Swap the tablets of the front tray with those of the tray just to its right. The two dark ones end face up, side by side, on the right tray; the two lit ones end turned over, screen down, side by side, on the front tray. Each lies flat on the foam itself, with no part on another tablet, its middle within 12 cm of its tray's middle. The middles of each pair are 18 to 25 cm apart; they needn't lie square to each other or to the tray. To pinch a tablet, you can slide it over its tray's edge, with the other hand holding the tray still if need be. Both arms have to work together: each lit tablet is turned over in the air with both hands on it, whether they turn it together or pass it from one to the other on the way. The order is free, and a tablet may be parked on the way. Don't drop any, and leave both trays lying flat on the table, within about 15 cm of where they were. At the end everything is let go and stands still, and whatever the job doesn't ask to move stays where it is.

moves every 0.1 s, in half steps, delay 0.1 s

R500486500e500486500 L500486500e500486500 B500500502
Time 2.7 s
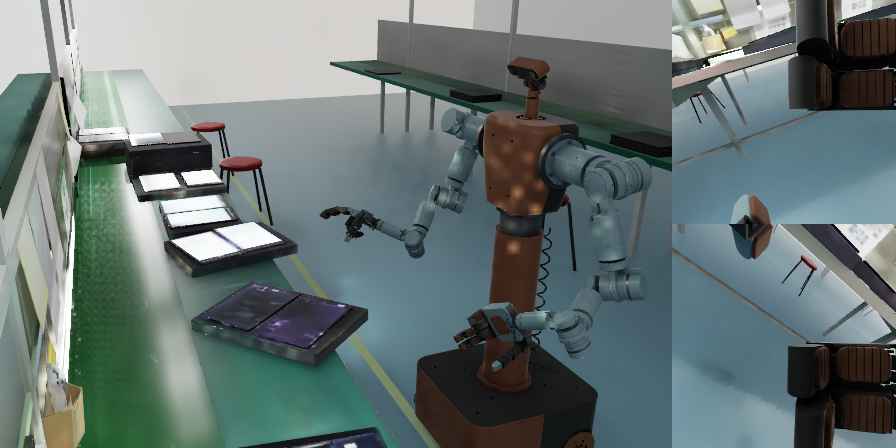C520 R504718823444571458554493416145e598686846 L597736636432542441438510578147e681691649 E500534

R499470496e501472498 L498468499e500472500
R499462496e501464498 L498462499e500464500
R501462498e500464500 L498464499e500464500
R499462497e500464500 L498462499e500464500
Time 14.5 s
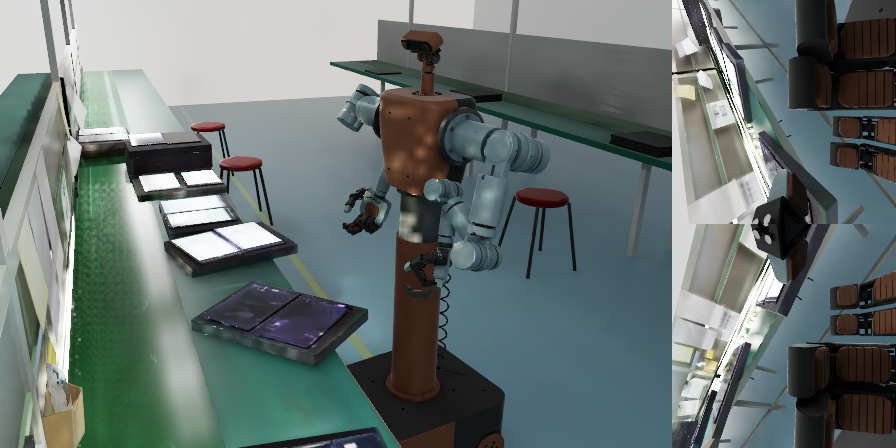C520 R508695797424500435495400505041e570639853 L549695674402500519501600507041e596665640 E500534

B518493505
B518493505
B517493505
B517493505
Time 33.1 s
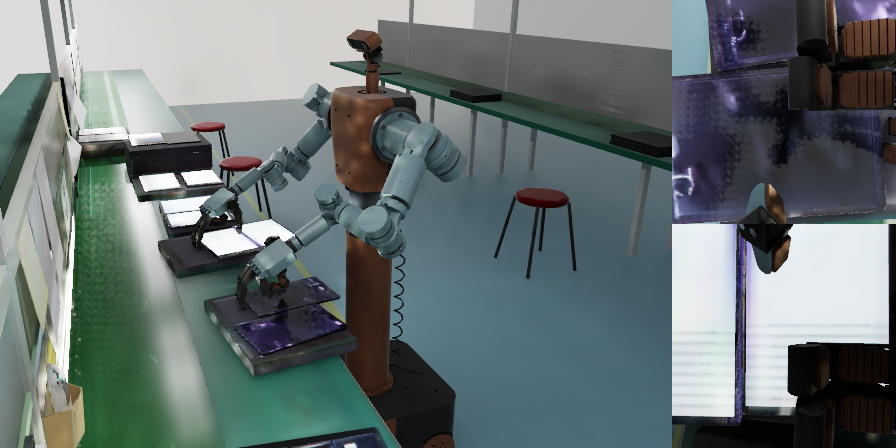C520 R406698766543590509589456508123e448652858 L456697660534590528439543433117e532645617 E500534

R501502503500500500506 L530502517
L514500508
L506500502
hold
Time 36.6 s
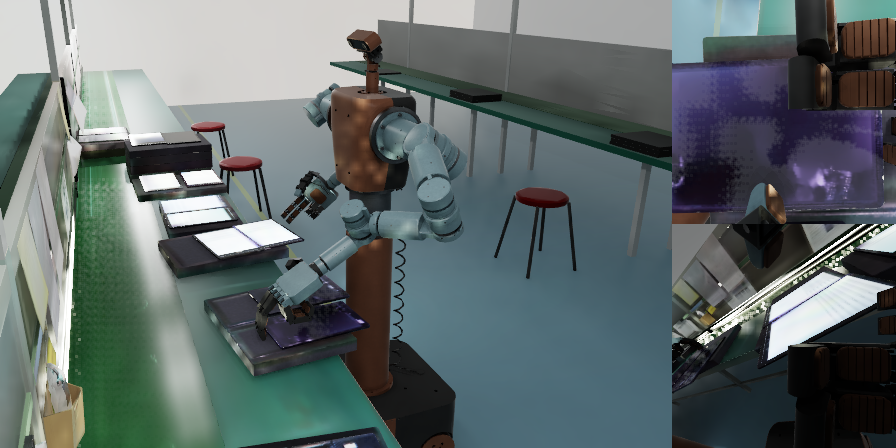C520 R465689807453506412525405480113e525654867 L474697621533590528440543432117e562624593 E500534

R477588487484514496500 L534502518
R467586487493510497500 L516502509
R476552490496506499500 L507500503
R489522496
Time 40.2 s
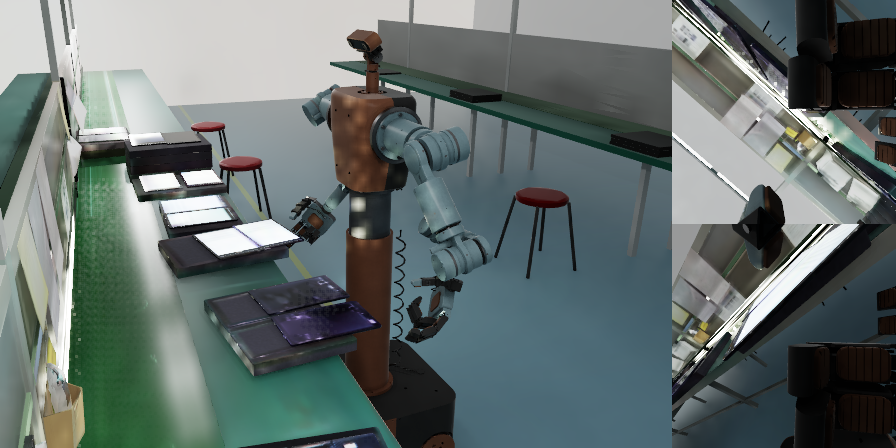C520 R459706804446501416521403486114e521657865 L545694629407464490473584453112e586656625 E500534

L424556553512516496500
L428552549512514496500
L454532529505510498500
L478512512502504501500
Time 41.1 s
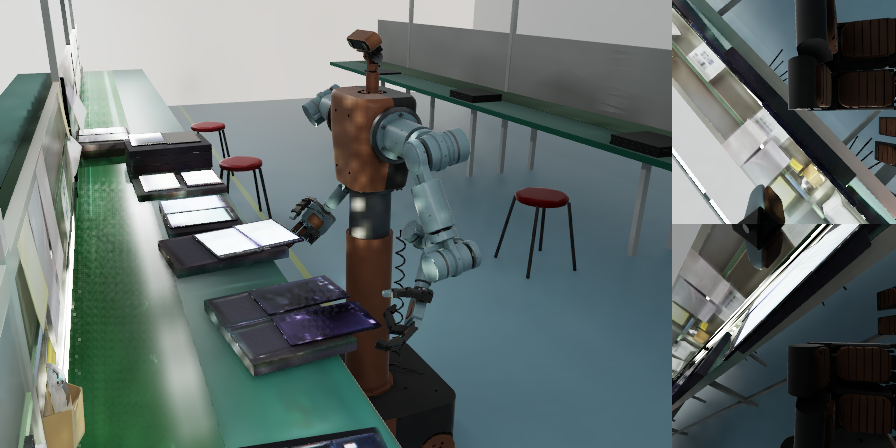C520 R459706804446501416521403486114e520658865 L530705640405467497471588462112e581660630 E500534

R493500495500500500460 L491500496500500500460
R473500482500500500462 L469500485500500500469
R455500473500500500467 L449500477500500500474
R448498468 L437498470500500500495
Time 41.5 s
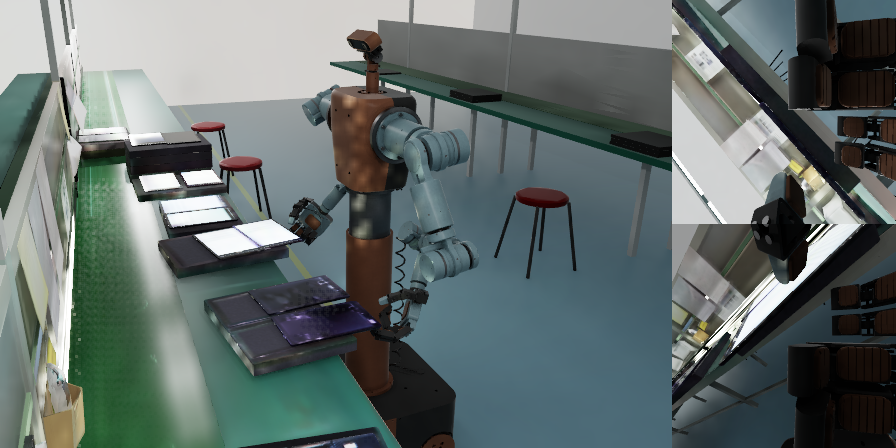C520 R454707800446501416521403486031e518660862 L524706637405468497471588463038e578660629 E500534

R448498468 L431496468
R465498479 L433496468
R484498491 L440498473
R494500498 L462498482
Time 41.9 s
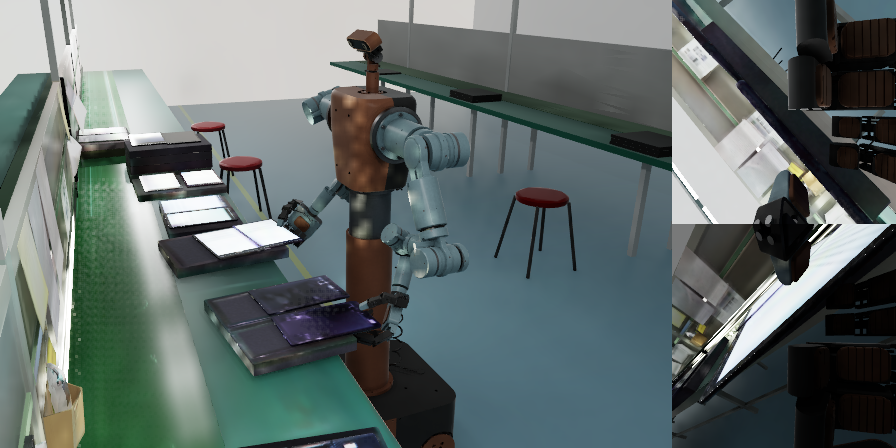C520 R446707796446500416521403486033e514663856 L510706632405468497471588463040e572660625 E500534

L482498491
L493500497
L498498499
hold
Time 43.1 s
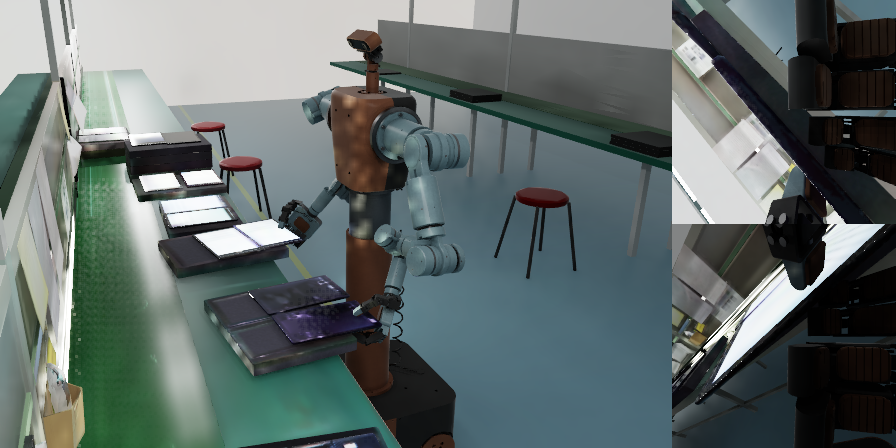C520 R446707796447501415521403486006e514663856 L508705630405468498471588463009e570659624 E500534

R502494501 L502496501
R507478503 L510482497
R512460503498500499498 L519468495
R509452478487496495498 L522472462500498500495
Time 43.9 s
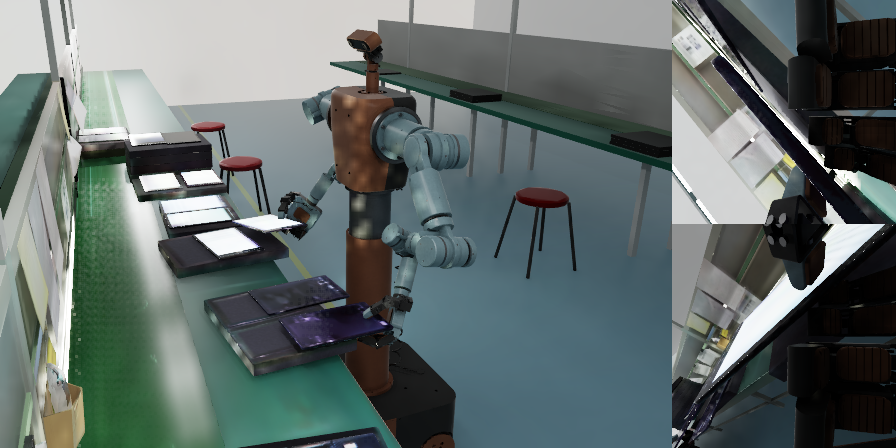C520 R448693781455488412511401508006e514664852 L515700611405469495473589463009e575645609 E500534

R485456393457484483498 L521494379498496499495
R487458393459484483498 L519498385498496499495
R488458391459484483498 L519498385497496501495
R487456389459484483498 L514510406
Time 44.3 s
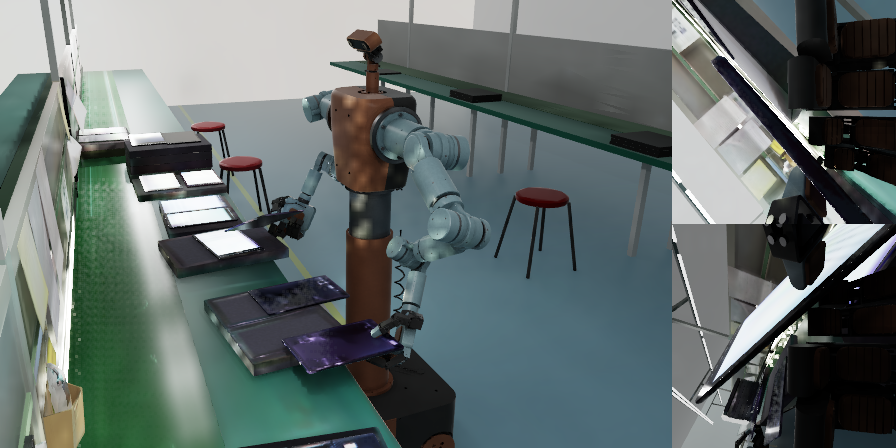C520 R445684757462465414495408539006e508667842 L519700586405468492473589462009e578631599 E500534

R486454391457484483498 L507524429498496499495
R494450394457482485498 L496542462
R500448399458482487498 L488550487
R510440401456478486498 L489548495
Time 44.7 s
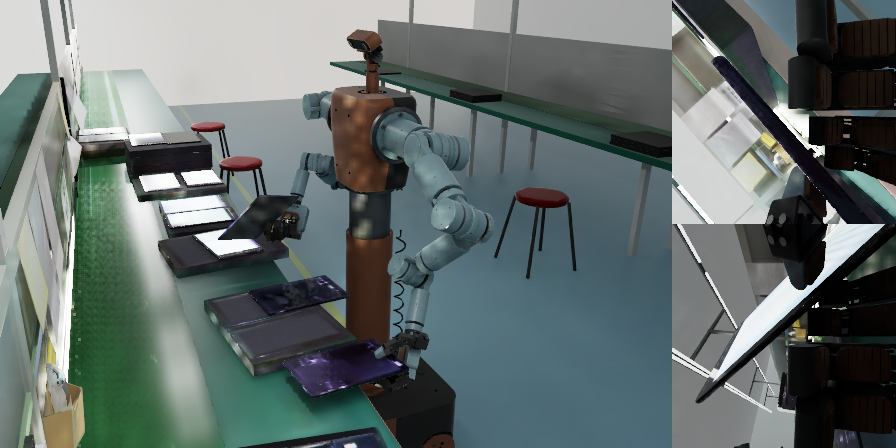C520 R445675734467443424477427565006e500669834 L518708576406468491474588461009e578629598 E500534

R519434406453476487498 L493538497
R519438417457478489498 L496522498
R518446425463480489498 L500510500e508510507
R509466452476488495498 Le509506506
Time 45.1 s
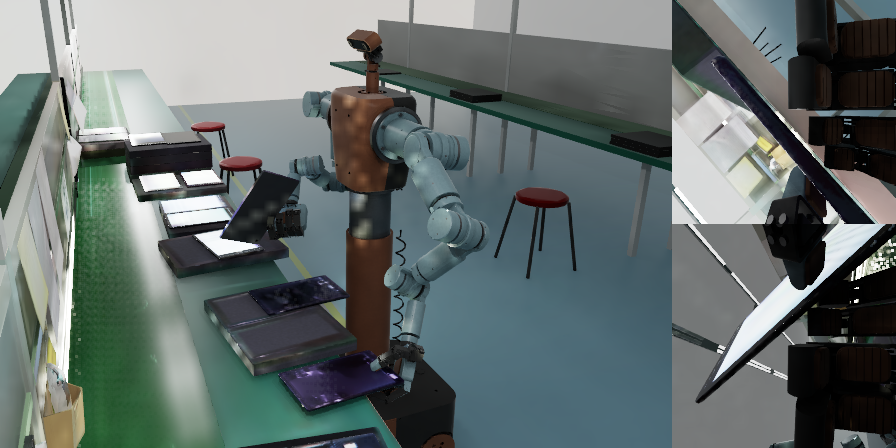C520 R449662715472425441459453578006e494669829 L517713576406468491474588461009e577634600 E500534

R501488481490496498498
R500496494
hold
hold
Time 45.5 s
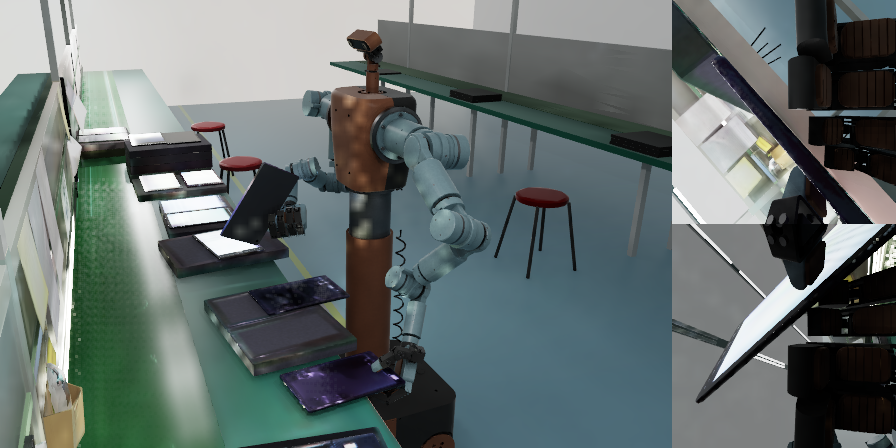C520 R449660713472422444457458580006e491669828 L518714576406469491474589461009e578634600 E500534

hold
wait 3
L500500500500500500540
L500500500500500500540
L500500500500500500535
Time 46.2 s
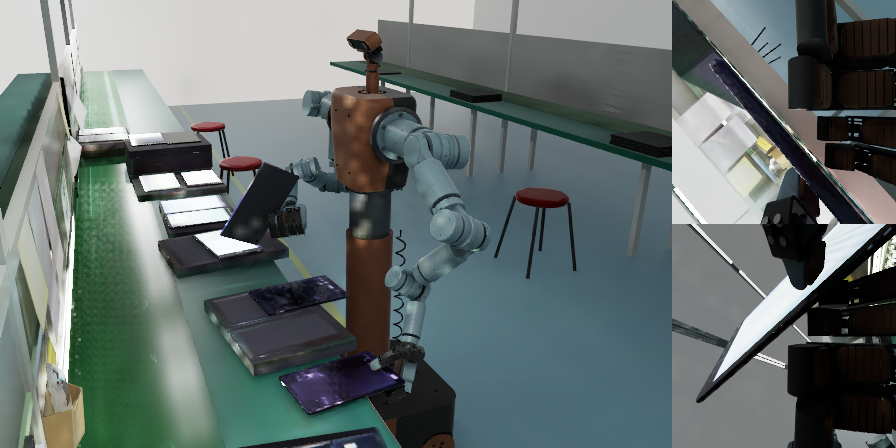C520 R449660713473422444457458580006e491669828 L517714576406468491474588461040e578634600 E500534

L500500500500500500516
L500500500500500500507
hold
hold
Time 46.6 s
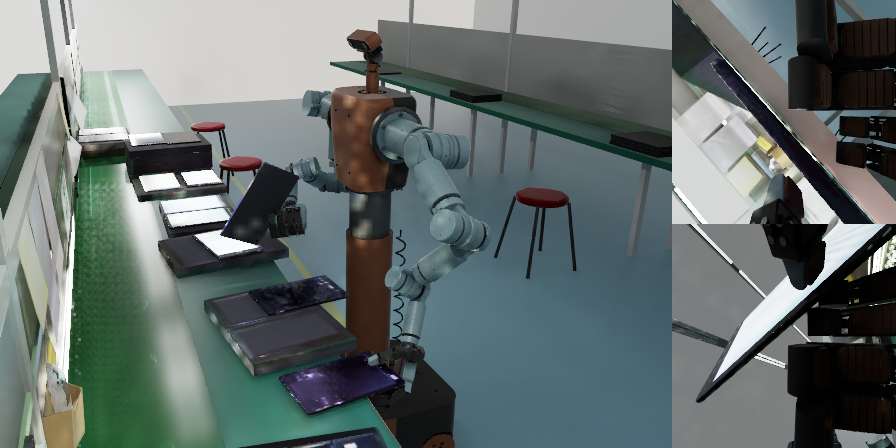C520 R449660713473422444457458580006e491669828 L517714576406468491474588461055e579634600 E500534

hold
L504500502
L509500506
L537500520
L566500533
L581494546505498498500
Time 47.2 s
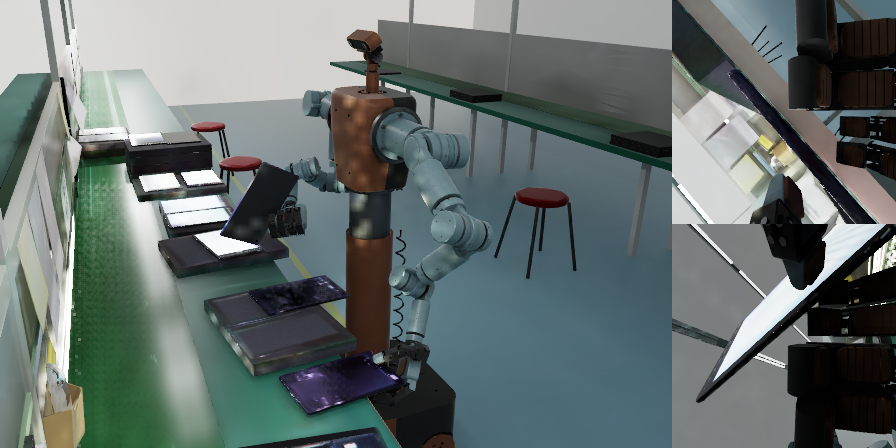C520 R449660713472422444457458580006e491669828 L524713579406467490473588461055e581632600 E500534

L585484552510496497500
L553446545530484495500
L520412541550472494500
L495382533560466496500
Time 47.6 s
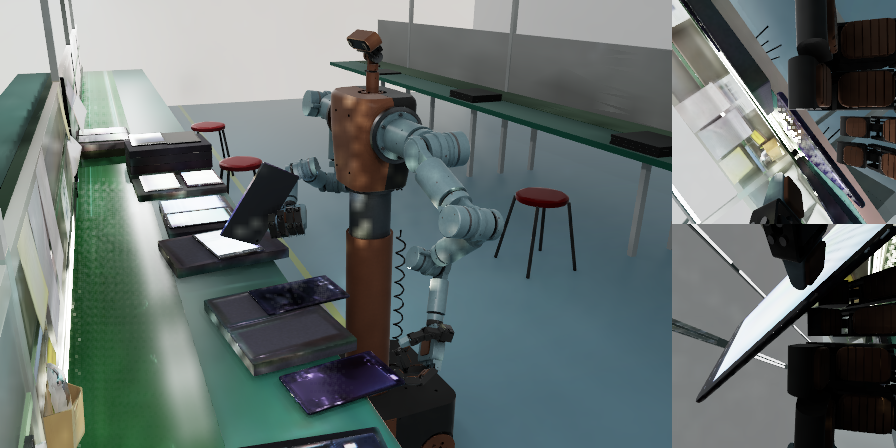C520 R449660713473422444457458580006e491669828 L537703590408475471480596479056e585619597 E500534

L488372530564462496500
L475368540564462498500e563334519
L465368555566460501500e587386542
L440384590567466506500e549460522
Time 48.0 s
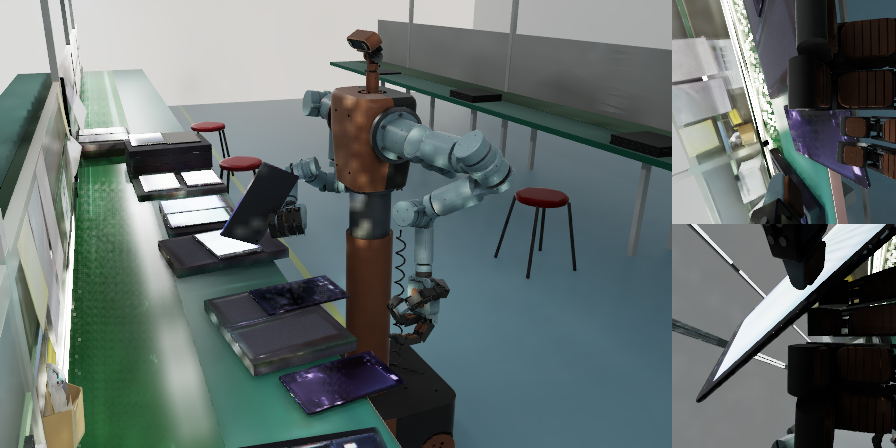C520 R449660713473422444457458580006e491669828 L535683596416497445488598514056e587595593 E500534

L418396618565474509500e497514497
L405414632556484510500
L410434619544490509500
L420448612541494506500
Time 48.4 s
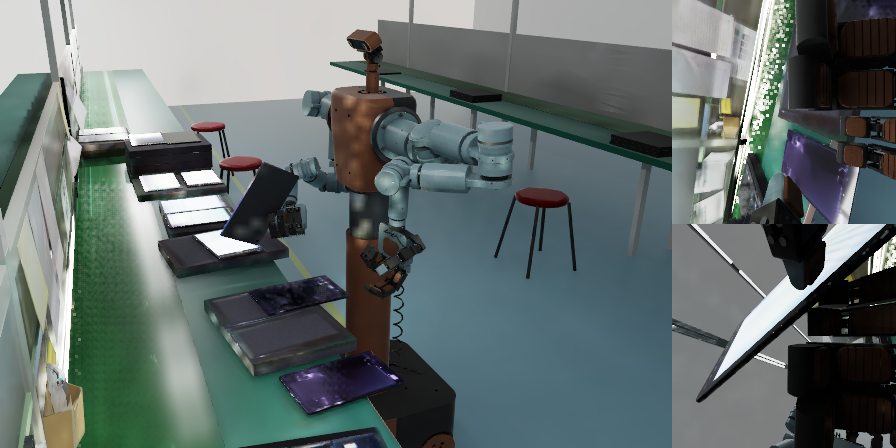C520 R449660713473422444457458580006e491669828 L519666621427519435478584549056e581597592 E500534

L423450609539494505500
L423452609539494505500
L426452608539494505500e387556506
L425450610539492505500e385564516
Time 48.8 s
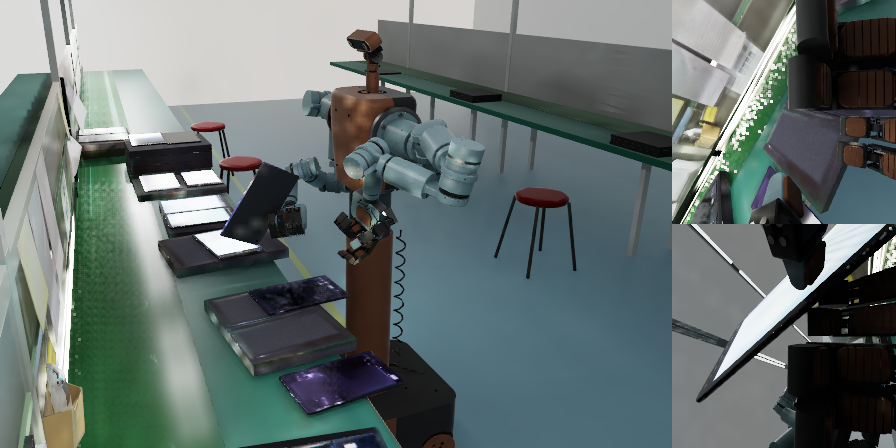C520 R449660713473422444457458580006e491669828 L503655644430535437471566569056e558606590 E500534

L428454613542494504500
L426450612542492504500
L427450611540492503500
L429450611539492505500e408554555
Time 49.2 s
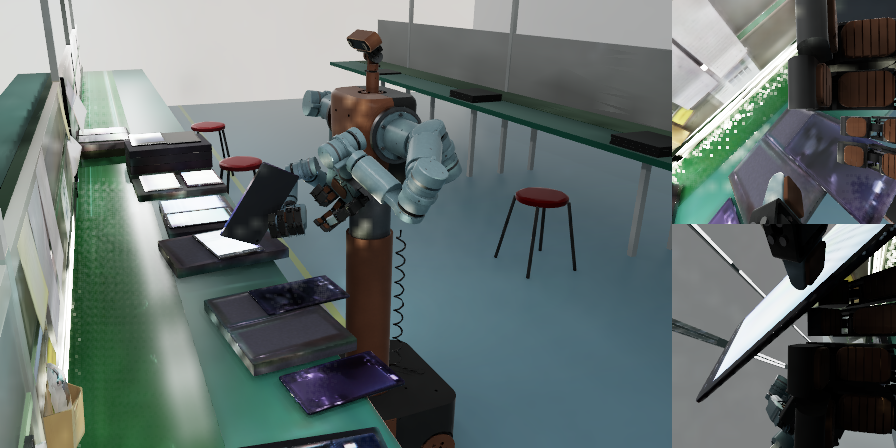C520 R449660713473422444457458580006e491669828 L488645668433552446465541584056e537615597 E500534

L432450608538490502500e413558564
L443434608532488500500
L454420602523486501500
L466416590514486502500
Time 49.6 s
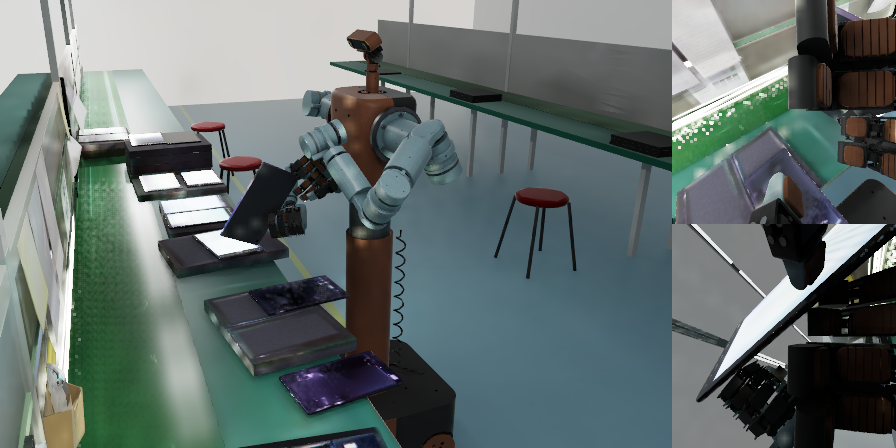C520 R449660713473422444457458580006e491669828 L475631690439563453455521587056e518620610 E500534

L477418577509486499500e413472586
L487444549506492502500e437496574
L495472528
L498492510
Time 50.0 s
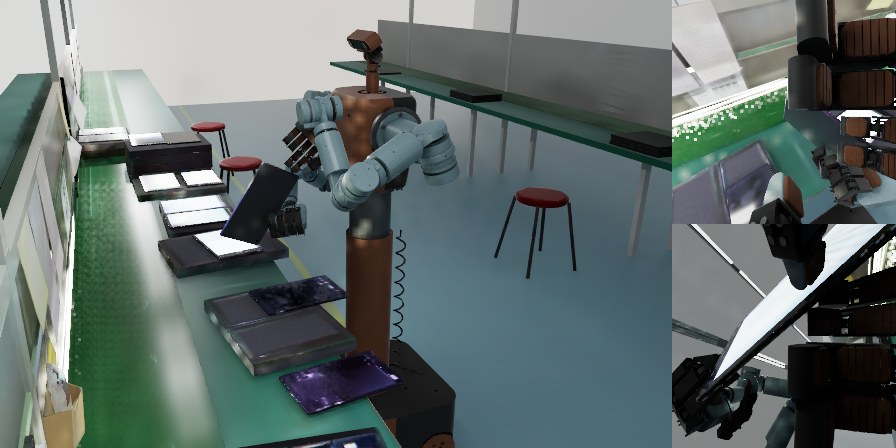C520 R449660713472422444457458580006e491669828 L471620701442566452449516584056e505616622 E500534

Le494506510
Le496506509
hold
hold
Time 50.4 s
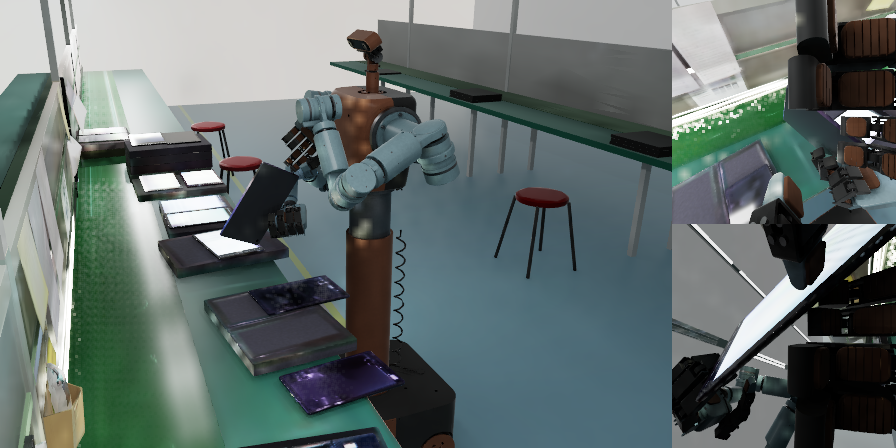C520 R449660713472422444457458580006e491669828 L471619702442566452449516584056e504616623 E500534

hold
L494500504
L490498509
L472496532498500499500e471512562
L453496552496500499500e459512591
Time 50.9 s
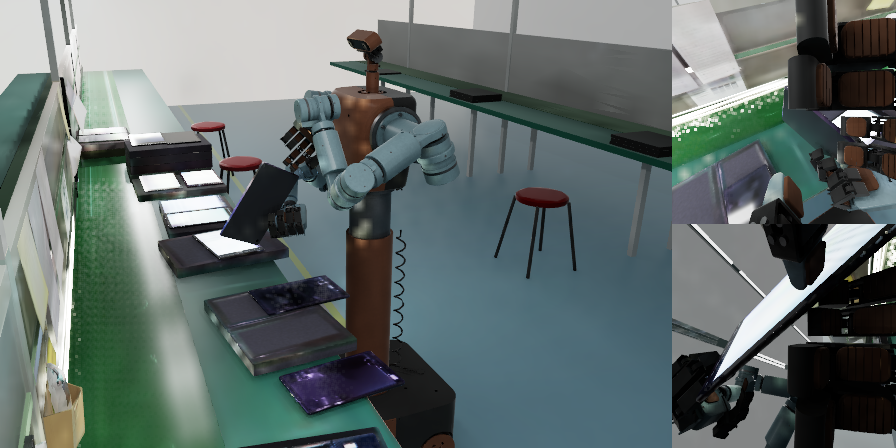C520 R449660713473422444457458580006e491669828 L467619704442565450448517584056e503617627 E500534

L449514551
L447534535498502499500
L452556511e506550537
L458568496e517564528
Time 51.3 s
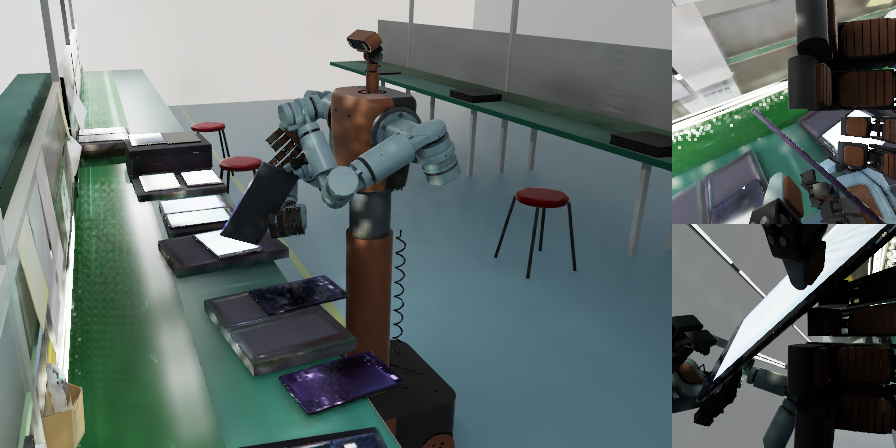C520 R449660713473422444457458580006e491669828 L456625711441563450449519584056e500623639 E500534

L464568494
L466562493
L481540494
L493520497
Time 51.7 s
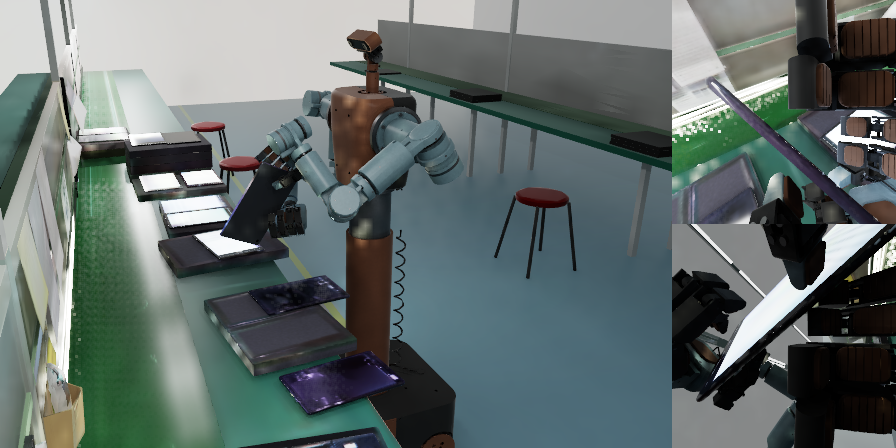C520 R449660713473422444457458580006e491669828 L449637710442565451449519584056e503631641 E500534

L496506500
hold
hold
hold
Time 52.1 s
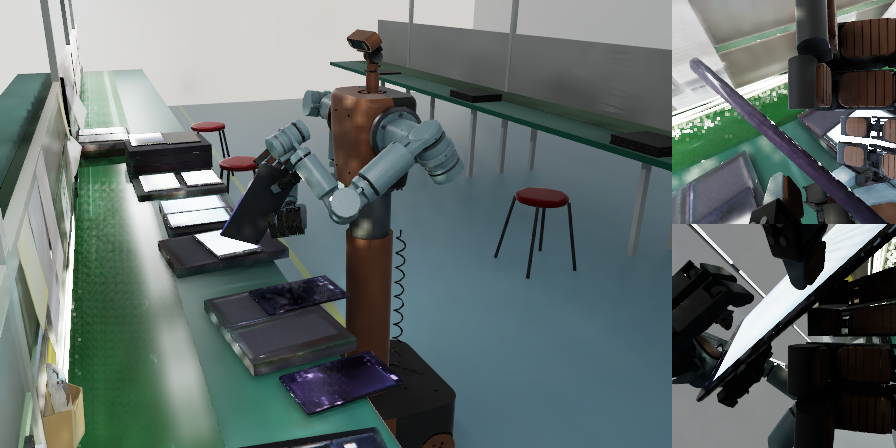C520 R449660713472422444457458580006e491669828 L449638710442565451449519584056e503632641 E500534

L501500498500500500460
L500500500500500500460
L500500500500500500483
L500500500500500500484
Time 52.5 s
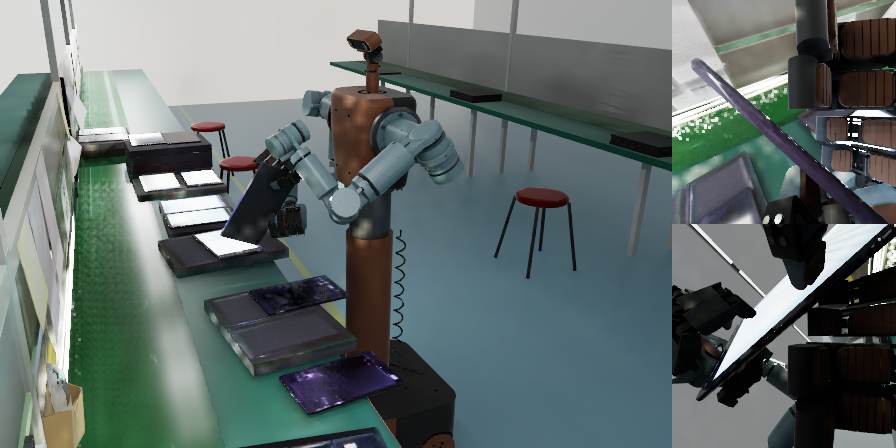C520 R449660713473422444457458580006e491669828 L449638710442565451449518584009e503632641 E500534

L500500500500500500494
hold
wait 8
R500500500500500500540
R500500500500500500540
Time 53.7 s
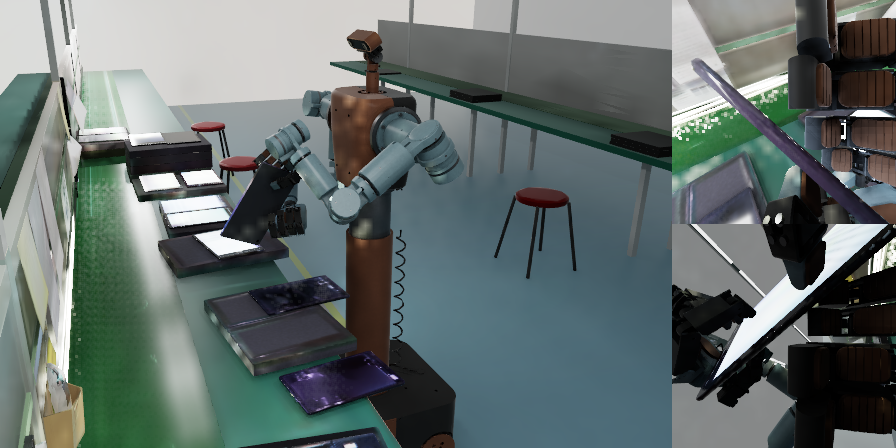C520 R449660713473422444457458580017e491669828 L449638710442565451449519584007e503632641 E500534

R500500500500500500540
R500500500500500500540
R500500500500500500540
R500500500500500500540
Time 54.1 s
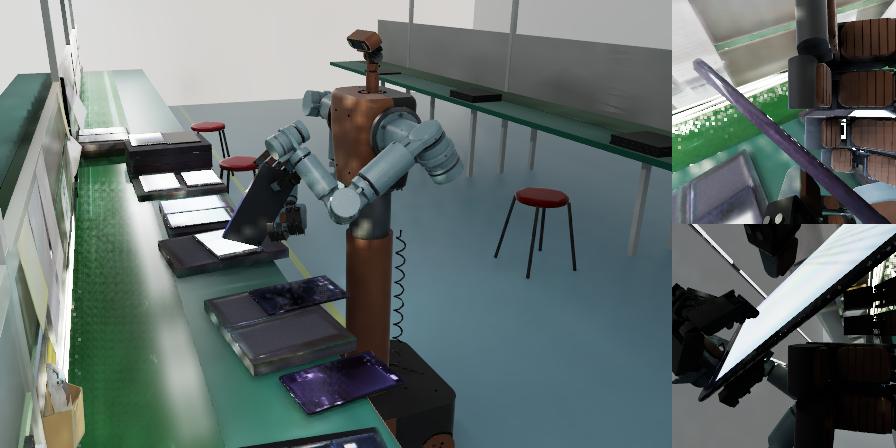C520 R449660713473422444457458580082e491669828 L449639710442565450449519584007e503632641 E500534

R500500500500500500529
R500500500500500500513
hold
hold
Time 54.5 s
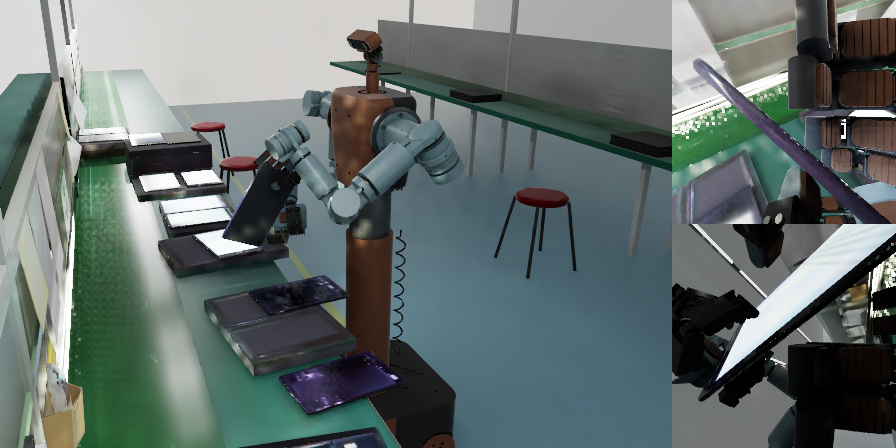C520 R449660713473422444457458580110e491669828 L449639710442565450449519584007e503632641 E500534

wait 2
R503502503
R506504507
R522518526
R538530544
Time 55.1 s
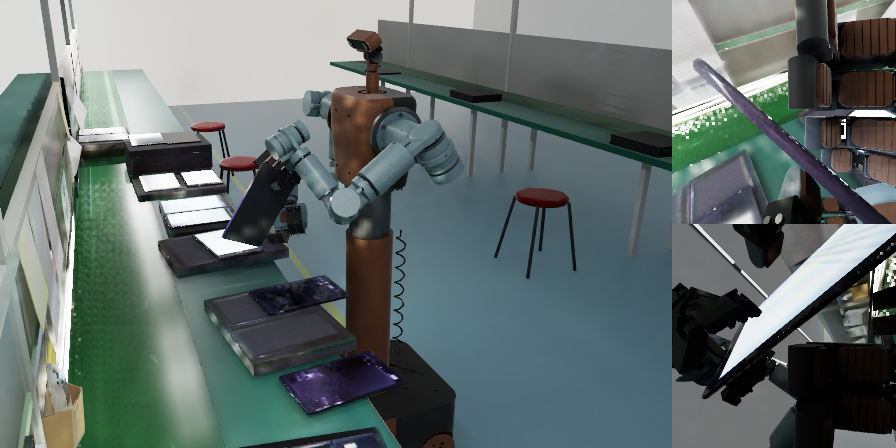C520 R451660715473421445457459580110e493669831 L449639710442565450449519584007e503632641 E500534

R529528551507494509500 L503502493496502498496
R511518552512488518500 L503502486493504497496
R478494543521478534500 L510506459478514495497
R453474535527470550500 L519512432464524494497
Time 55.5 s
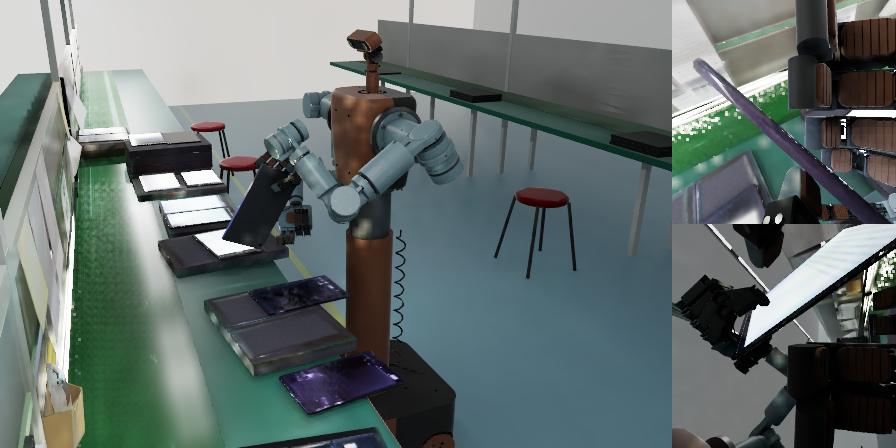C520 R454664725490424435456445571110e488668840 L450640706440562449455527585007e502629640 E500534

R442462532528468554500 L522516414456528491497e483460495
R441464530528468554500 L526520409452528490497e485466505
R442468531528468554500 L527520412452530490497
R446470532528470554500 L528524410453530488497
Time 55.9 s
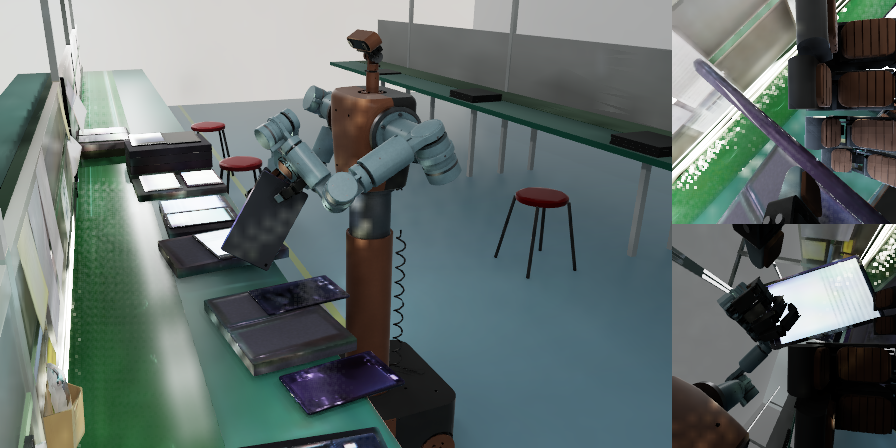C520 R443657732536445425470417546111e460662841 L455644687431547444477559578007e499622638 E500534

R446474532530470555500 L536530411452528491497
R448478533530470555500 L541536413451528493497e506508491
R449480536528468554500 L555550423451530500497e517532490
R451484536529468552500 L568564437451530504497
